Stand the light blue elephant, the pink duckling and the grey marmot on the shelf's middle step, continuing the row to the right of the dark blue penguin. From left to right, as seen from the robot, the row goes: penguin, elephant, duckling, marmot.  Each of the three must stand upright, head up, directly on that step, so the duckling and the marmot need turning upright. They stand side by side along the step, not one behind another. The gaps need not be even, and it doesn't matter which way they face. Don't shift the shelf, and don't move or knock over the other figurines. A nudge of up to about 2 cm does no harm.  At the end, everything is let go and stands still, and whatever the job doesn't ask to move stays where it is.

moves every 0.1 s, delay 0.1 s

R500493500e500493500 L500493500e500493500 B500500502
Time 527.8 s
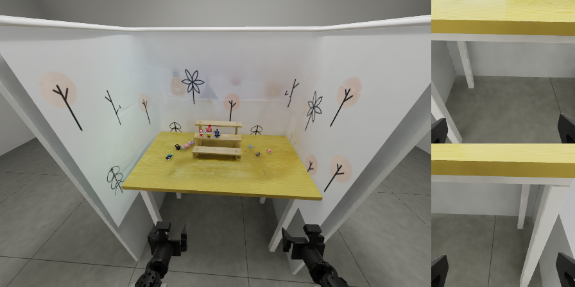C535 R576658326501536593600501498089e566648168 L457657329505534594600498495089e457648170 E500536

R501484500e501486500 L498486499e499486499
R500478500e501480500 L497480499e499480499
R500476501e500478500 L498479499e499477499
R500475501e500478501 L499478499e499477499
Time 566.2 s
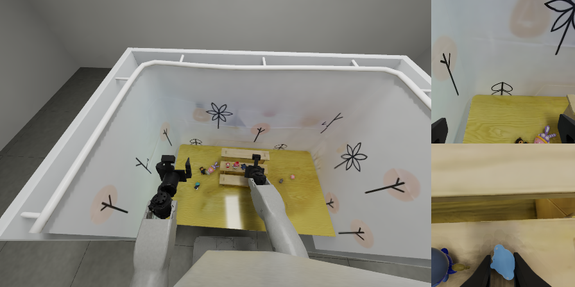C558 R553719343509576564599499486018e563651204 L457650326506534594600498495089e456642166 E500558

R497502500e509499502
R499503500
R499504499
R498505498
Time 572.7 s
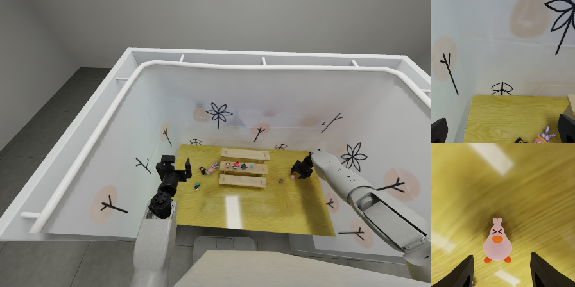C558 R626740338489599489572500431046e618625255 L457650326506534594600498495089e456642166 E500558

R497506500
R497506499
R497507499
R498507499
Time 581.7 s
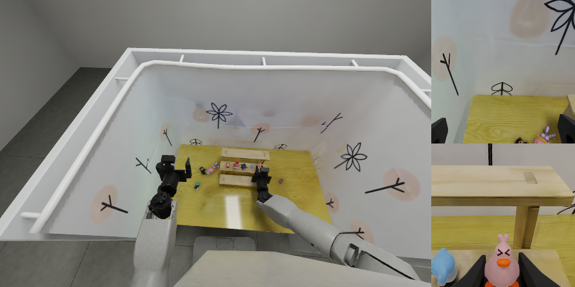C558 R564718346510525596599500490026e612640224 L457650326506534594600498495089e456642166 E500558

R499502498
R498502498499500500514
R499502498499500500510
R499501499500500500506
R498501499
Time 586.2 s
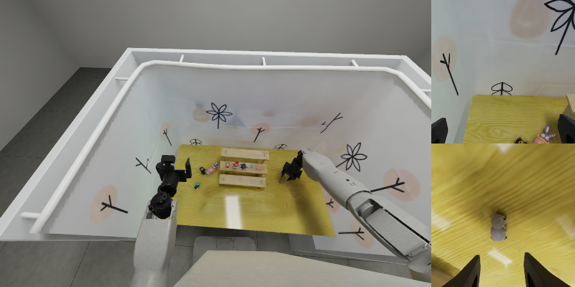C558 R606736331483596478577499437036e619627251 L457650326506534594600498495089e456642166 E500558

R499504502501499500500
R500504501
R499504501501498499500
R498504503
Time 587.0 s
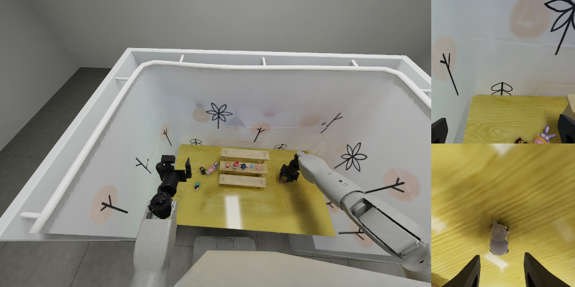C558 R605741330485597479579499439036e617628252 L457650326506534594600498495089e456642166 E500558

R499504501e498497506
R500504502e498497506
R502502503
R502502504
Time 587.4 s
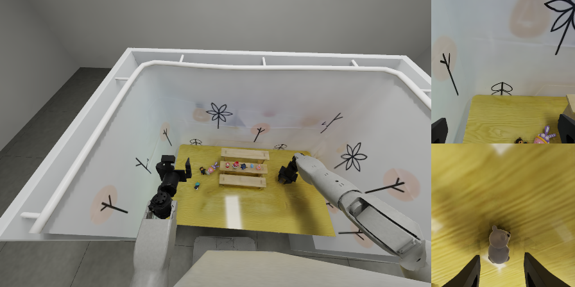C558 R604744329486597479579498439036e615629253 L457650326506534594600498495089e456642166 E500558

R500503503
R499503502
R499502502
R500501502
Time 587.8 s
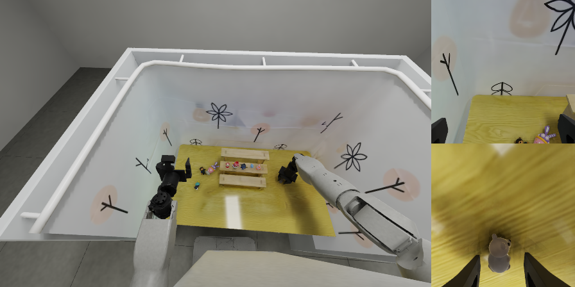C558 R604746329485597479579499439036e614629253 L457650326506534594600498495089e456642166 E500558

R501500503
R501500503
R501501503
R500501503
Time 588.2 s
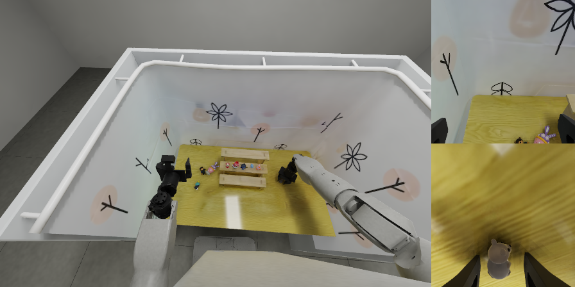C558 R604747329485597479579499439036e613629254 L457650326506534594600498495089e456642166 E500558

R500500500
hold
hold
R502499502
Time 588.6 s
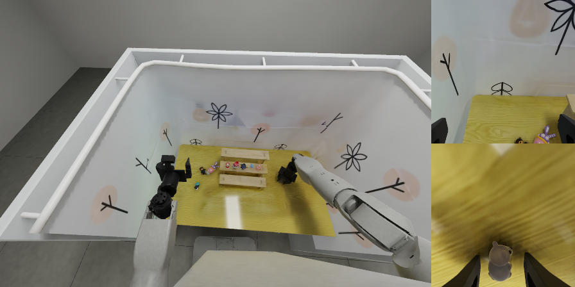C558 R604747330485597480579499439036e613629255 L457650326506534594600498495089e456642166 E500558

R503498503
R503497504
R502497503500500501495
R502498501499500500495
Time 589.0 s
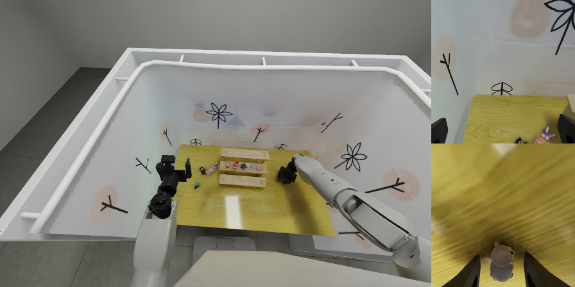C558 R604747330485597479579499439034e613629255 L457650326506534594600498495089e456642166 E500558

R502498501500500500492
R500498502500500500492
R500499502500500500492
R500499502500500500492
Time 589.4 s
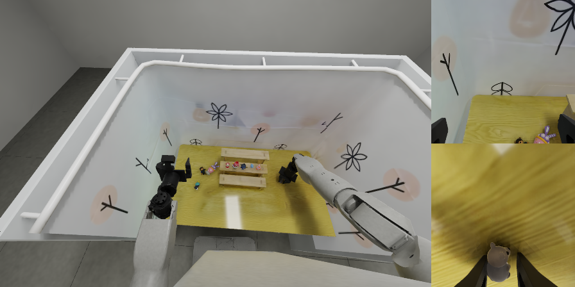C558 R605747329485596479579499439021e613629255 L457650326506534594600498495089e456642166 E500558

R499498502501500500492
R498498503501500500492
R500499502501501500493
R501499500500500500495
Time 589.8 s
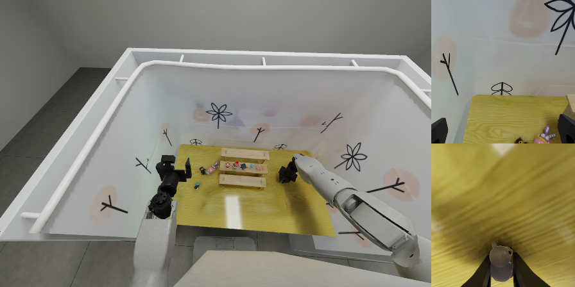C558 R604747330485597479579499439017e613629255 L457650326506534594600498495089e456642166 E500558

R500499500500500500495
R500499500500500500506
hold
hold
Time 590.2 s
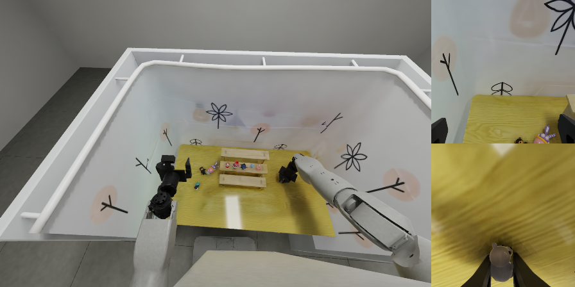C558 R604747330485597479579499439017e613629254 L457650326506534594600498495089e456642166 E500558

hold
R501490500
R501482501
R504476504505498498500
R517476503509496494500
R513483500515493489500
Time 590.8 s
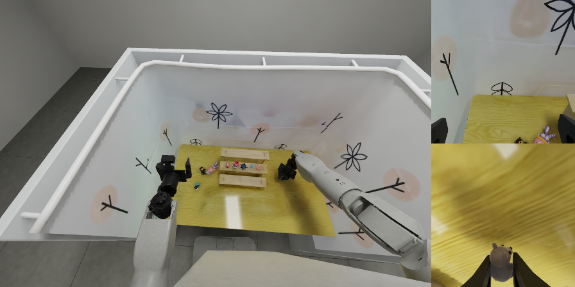C558 R603738334488598486582502442017e619627250 L456650326506534594600498495089e456642166 E500558

R502490499519491486500
R486495497521489487500
R475496498521489489500
R473493501522490490500
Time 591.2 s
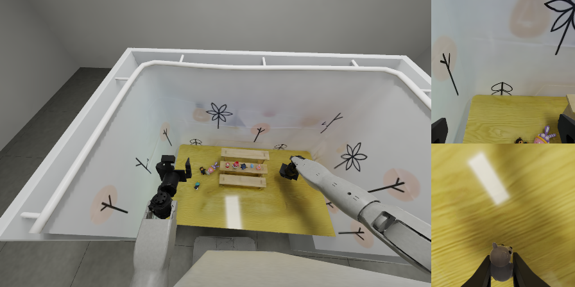C558 R603735335509598515588499453017e629625241 L457650326506534594600498495089e456642166 E500558

R478490503523492490500
R480485503524493490500
R484481503524494490500
R483478500523495491500
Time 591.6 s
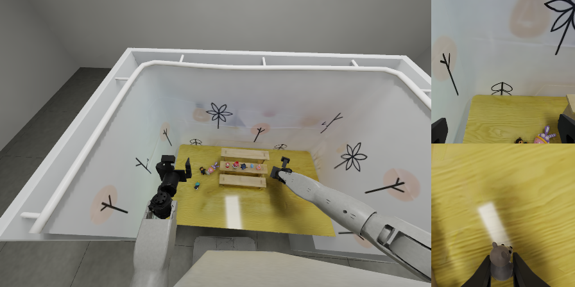C558 R593729339520585549593500462017e631626234 L457650326506534594600498495089e456642166 E500558

R481475499523495492500
R477473496524493493500
R476473493524492493500
R476476489522490494500e498506479
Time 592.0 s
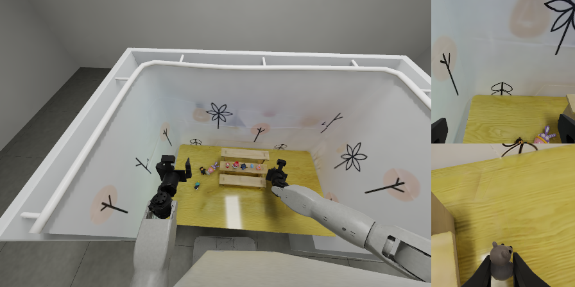C558 R584718340523560577596500472017e631627228 L457650326506534594600498495089e456642166 E500558

R475478490522489495500e495508478
R476488493520490497500
R476497498518490498500
R482506507511493499500
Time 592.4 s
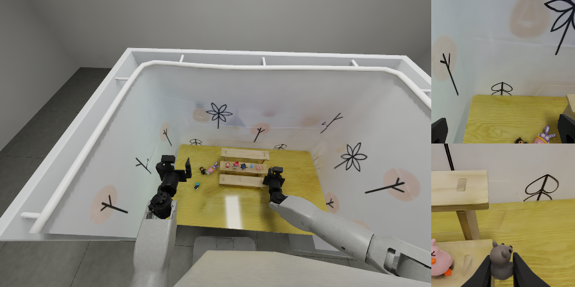C558 R576712337513533593599499486017e629630223 L457650326506534594600498495089e456642166 E500558

R491510514506497500500e479514500
R498505513e485509500
R499500505
R495502497
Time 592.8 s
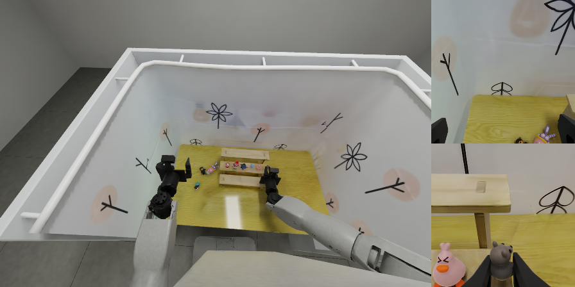C558 R574714343511528596599500489017e624634224 L457650326506534594600498495089e456642166 E500558

R499501498
hold
hold
R499503498
R498506498
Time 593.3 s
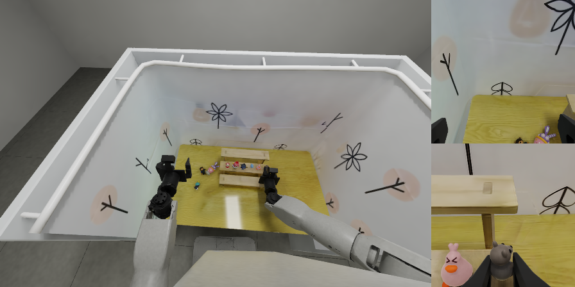C558 R573714342510527596599500489017e624634224 L457650326506534594600498495089e456642166 E500558

R499505498
R498505499
R496506499
R495504499e492505494
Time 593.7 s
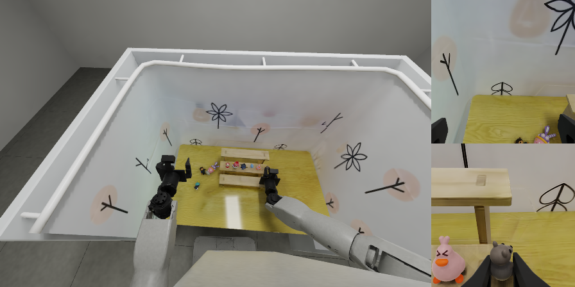C558 R574716342511528595599499489017e623634223 L457650326506534594600498495089e456642166 E500558

R497503499e493505492
R499503498
R499504498
R499503500
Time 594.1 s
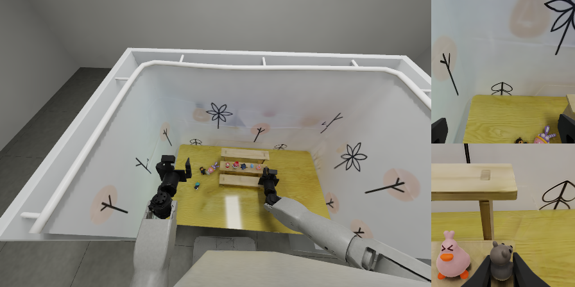C558 R574717341511528595599500489017e621636222 L457650326506534594600498495089e456642166 E500558

R499502501
R498502501
R498502501
R498502501
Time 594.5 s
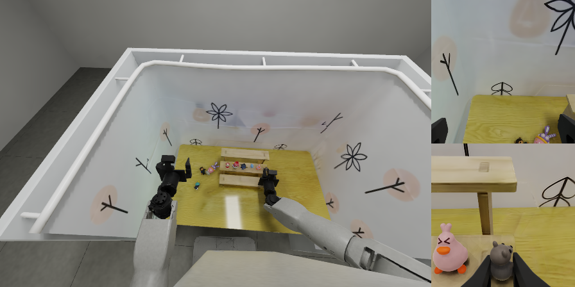C558 R574719341511528595599500488017e620636222 L457650326506534594600498495089e456642166 E500558

R499502501e494503495
R500500500
R500500500
hold
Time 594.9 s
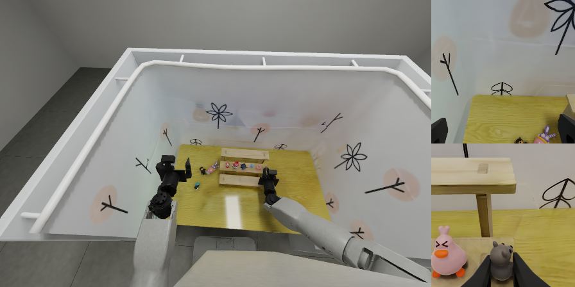C558 R574719342511527596599500489017e619637221 L457650326506534594600498495089e456642166 E500558

hold
hold
R500500500500500499514
R500500500500500500510
R499500500500499500506
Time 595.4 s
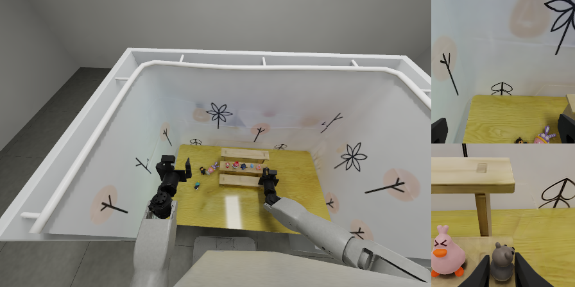C558 R574719342511527596599499488027e619637221 L457650326506534594600498495089e456642166 E500558

hold
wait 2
R500498497
R500496493
R499492483
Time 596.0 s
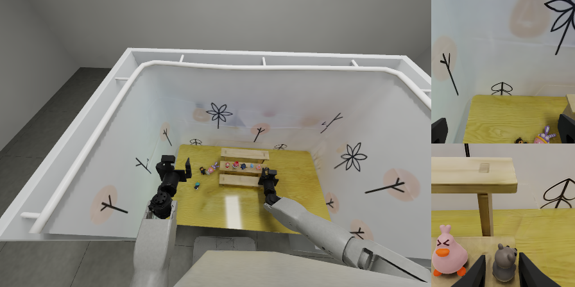C558 R573719342510527596599500489027e620637220 L457650326506534594600498495089e456642166 E500558

R497490475
R501489470
R502490472e509496473
R502490476e506497473
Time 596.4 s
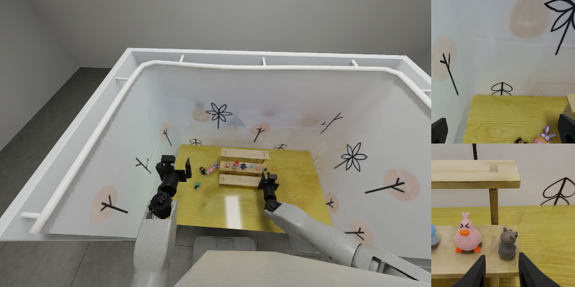C558 R572714332510527596599499490027e623636214 L457650326506534594600498495089e456642166 E500558

R502495482
R496498483499500500533
R499494489500500500533
R500491491501500500521e500499485
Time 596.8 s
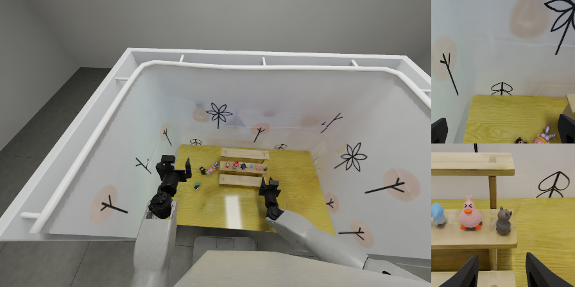C558 R570714325510529595599500490056e624635207 L457650326506534594600498495089e456642166 E500558

R503493492e499500484
R502497490
R496500487
R498497491
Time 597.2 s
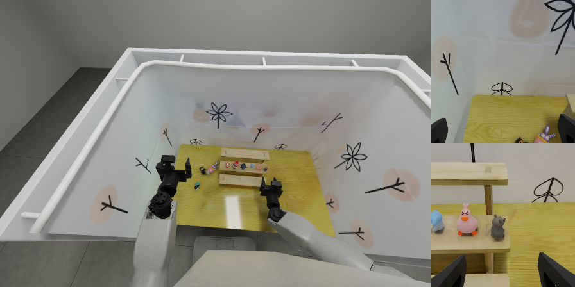C558 R572712323511528595599499489059e624635204 L457650326506534594600498495089e456642166 E500558

R499494494e497501486
R501496496e494502486
R502499495
R496502495
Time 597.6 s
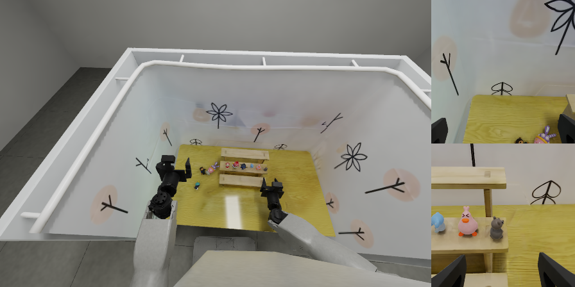C558 R573710322511527596599499489059e624635200 L457650326506534594600498495089e456642166 E500558

R497500499
R499498501
R499497501
R499497501
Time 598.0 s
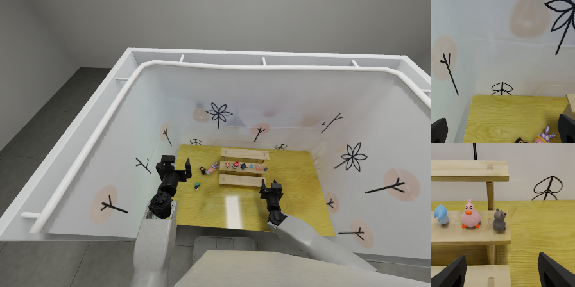C558 R572710321511527596599499489059e623635200 L457650326506534594600498495089e456642166 E500558

R500498501
hold
hold
hold
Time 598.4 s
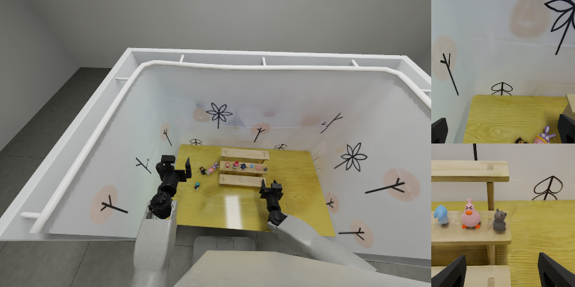C558 R572710321511527596599499489059e623635200 L457650326506534594600498495089e456642166 E500558

hold
hold
hold
hold
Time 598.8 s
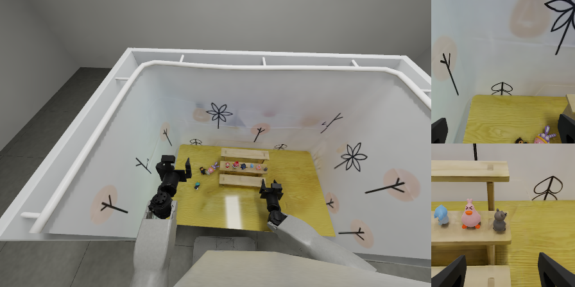C558 R572710321511527596599499489059e623635200 L457650326506534594600498495089e456642166 E500558

hold
hold
hold
hold
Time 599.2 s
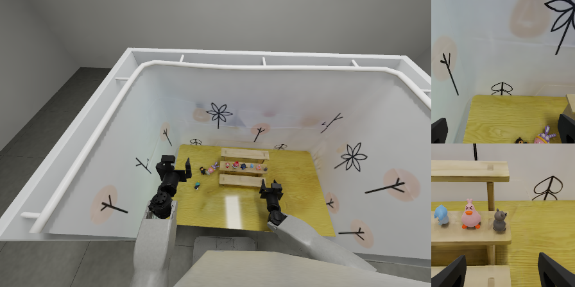C558 R572710321511527596599499489059e623635200 L457650326506534594600498495089e456642166 E500558

done
